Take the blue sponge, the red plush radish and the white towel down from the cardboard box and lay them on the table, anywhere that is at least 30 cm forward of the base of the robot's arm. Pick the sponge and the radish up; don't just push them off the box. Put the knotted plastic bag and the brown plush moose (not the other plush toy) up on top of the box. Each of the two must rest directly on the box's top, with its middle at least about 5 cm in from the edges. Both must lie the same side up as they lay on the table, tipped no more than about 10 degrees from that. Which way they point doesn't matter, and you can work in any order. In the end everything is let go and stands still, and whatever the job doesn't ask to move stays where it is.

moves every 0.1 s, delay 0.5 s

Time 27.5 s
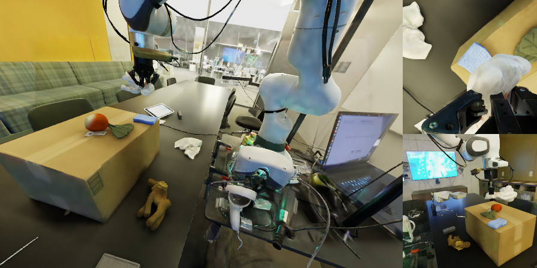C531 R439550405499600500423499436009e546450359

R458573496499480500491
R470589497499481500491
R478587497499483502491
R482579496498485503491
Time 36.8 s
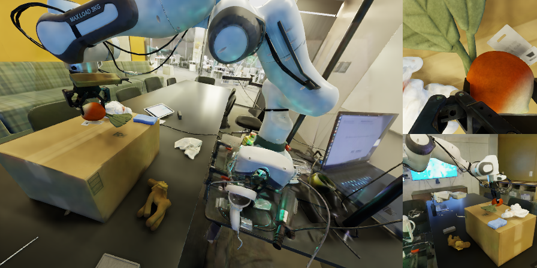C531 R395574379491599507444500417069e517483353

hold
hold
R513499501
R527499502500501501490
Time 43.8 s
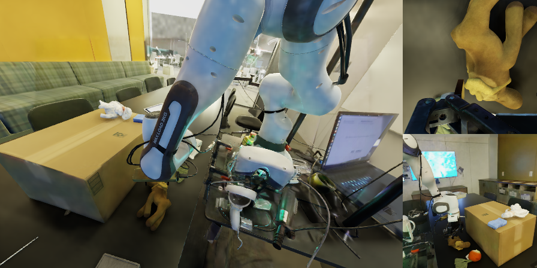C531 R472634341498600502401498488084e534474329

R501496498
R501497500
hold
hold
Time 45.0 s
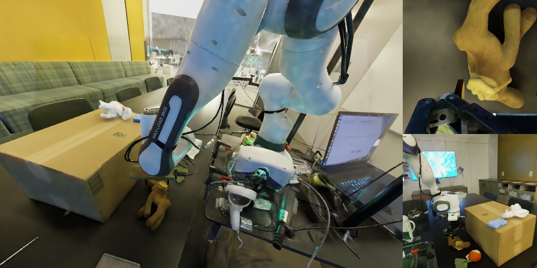C531 R473632341500600500400500491084e535473329

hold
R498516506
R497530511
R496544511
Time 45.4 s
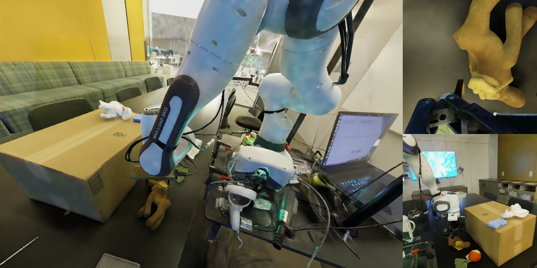C531 R473632341500600500400501491084e534474329

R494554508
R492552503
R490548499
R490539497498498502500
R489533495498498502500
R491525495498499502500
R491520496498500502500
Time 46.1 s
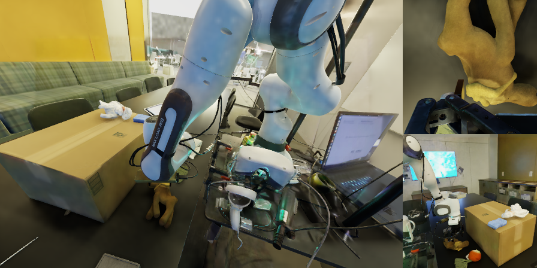C531 R475641345502600502400502492084e530479330

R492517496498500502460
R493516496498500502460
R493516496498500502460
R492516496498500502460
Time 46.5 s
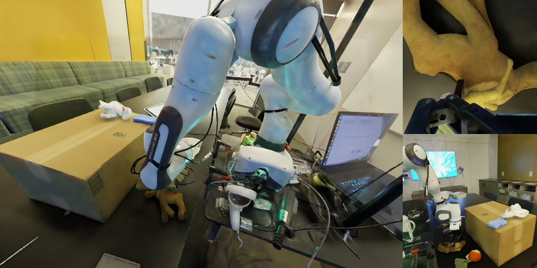C531 R474649345502600502400502490084e525486330

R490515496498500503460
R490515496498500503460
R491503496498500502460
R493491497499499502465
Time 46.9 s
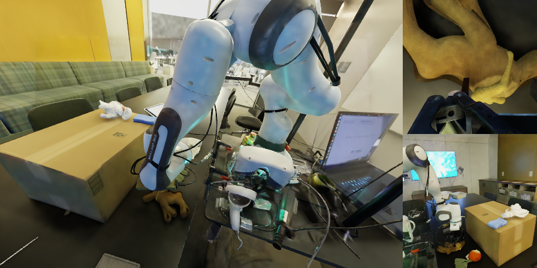C531 R474650345502600502400502490068e525487330

R495473498499499501469
R497455498499499501470
R499448498499499500470
R502446498
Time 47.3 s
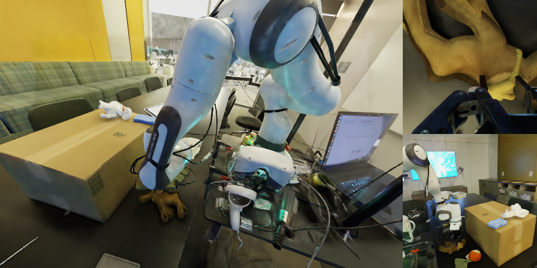C531 R474649345502600501400502491033e525486330

R505461497
R507475497
R508487497
R507494499
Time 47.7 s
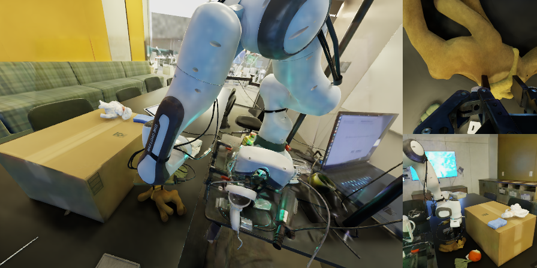C531 R471640345500600501401500489030e529480330

R505497499
R502497499
R500496498
R499497498
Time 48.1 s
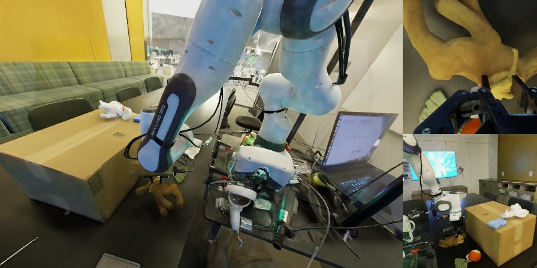C531 R471631344499600501401500489029e534473330

R499498498
hold
hold
hold
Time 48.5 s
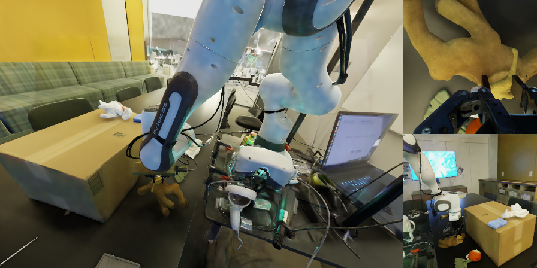C531 R472631344501600501401501490029e534472331

hold
hold
hold
hold
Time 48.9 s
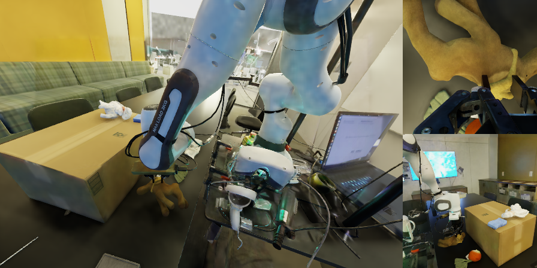C531 R472630344501600500401500490029e535472331

R494512502
R489523504
R487531504
R485536504
R486536503
R487534501
R488526500
R488519499499500503490
R489513499499499503540
R490510499499499503540
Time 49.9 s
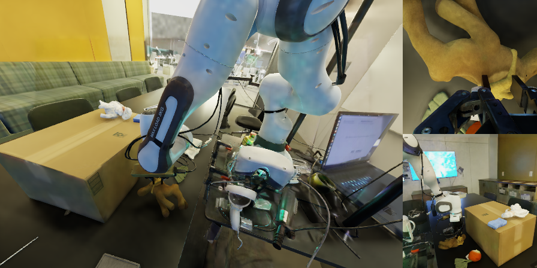C531 R472635345502600501401502490029e532475331

R490509499499499503540
R491509500499499503540
R493509501499499502538
R496508501500499501529
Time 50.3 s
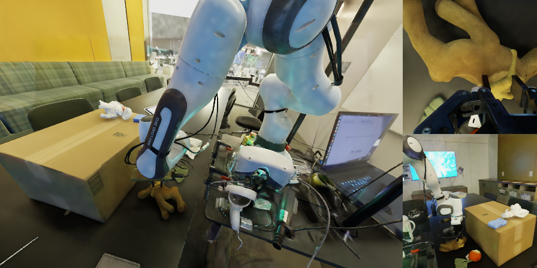C531 R471640345503600501400503491029e529479330

R497505501500500501521
R499502500500500501512
hold
R501498499
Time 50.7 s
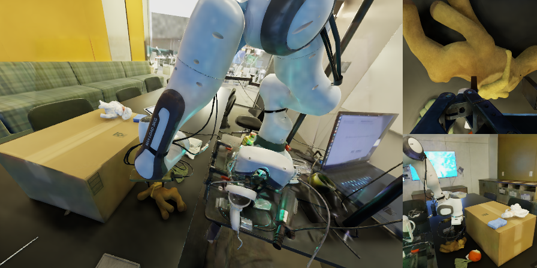C531 R469641345501600500400501490064e528480331

R501498499
R501498500
R501498500
R501498500
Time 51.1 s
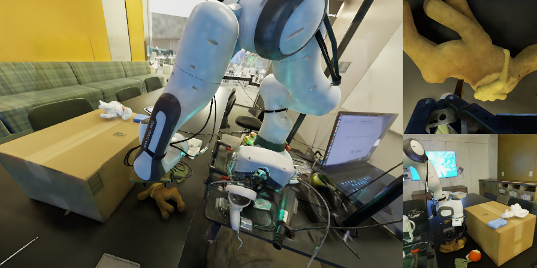C531 R468643345500600500400500490085e527482331

R501498500
R501498500
R501498500
R501498500
R501498500
R501498500
R501489499500497499500
R502479499500494499500
R503478498500481499500
R506479499501469499500
R509483499501459498500
R510487499501454498500
R510489499501453498500
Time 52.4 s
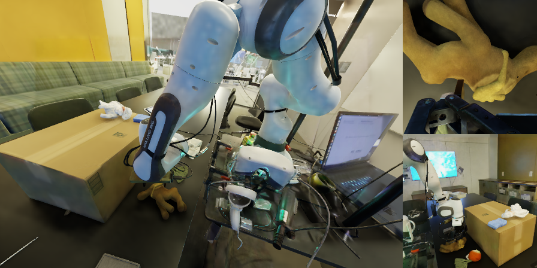C531 R468642345499600500401499489085e527481331

R509490499501453499500
R508491499501458499500
R508492499500462499500
R507493499500471499500
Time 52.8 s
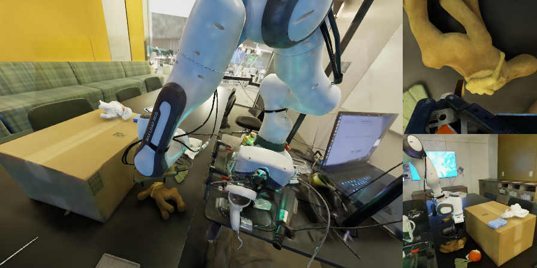C531 R467637344499600500408499461085e529477333

R507495500500478499500
R506496501501486499500
R506498501501492499500
R505499501501495500500
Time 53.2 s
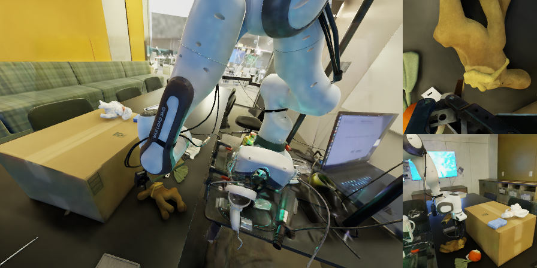C531 R469634343499600500434499425085e529474337

R505500502501497500500
R505500502
R505500502
R504500502
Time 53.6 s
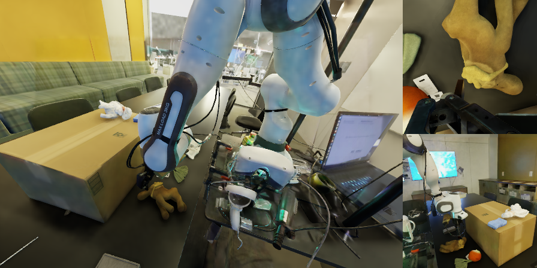C531 R469633342500600499451499413085e529472339

R503499501
hold
hold
hold
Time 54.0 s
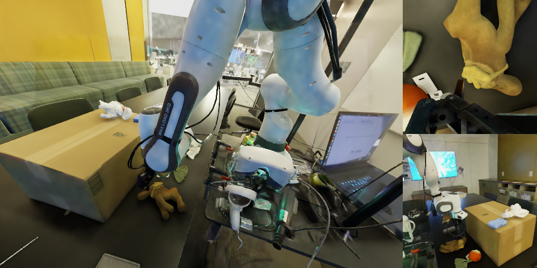C531 R470633342499600500453499412085e529472339

hold
hold
hold
R504516500500499500500
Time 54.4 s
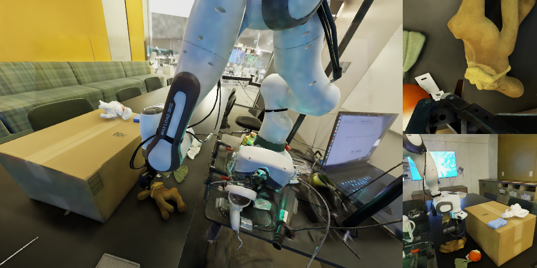C531 R470632343500600500454500411085e529471340

R509531501500496500500
R508544502500496499500
R505554504501497499500
R500552505
R494548503
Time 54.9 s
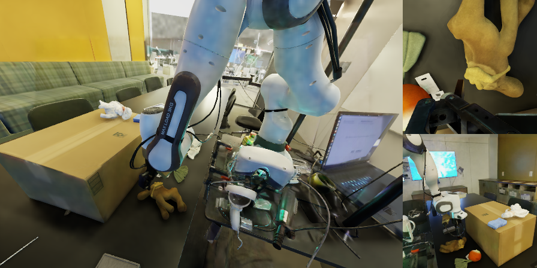C531 R471632343500600500454500411085e529472340

R491541501
R491535500
R491526500
R492520500
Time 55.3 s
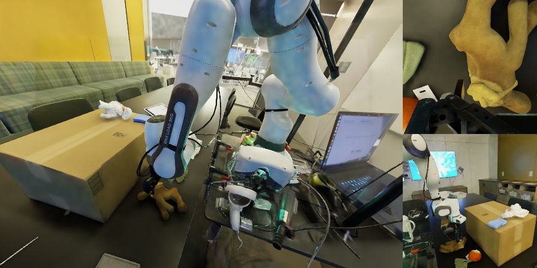C531 R475641343500600500455500411085e525476342

R493515501500498501460
R493512500500498501460
R494511500500498501460
R495511500500498500460
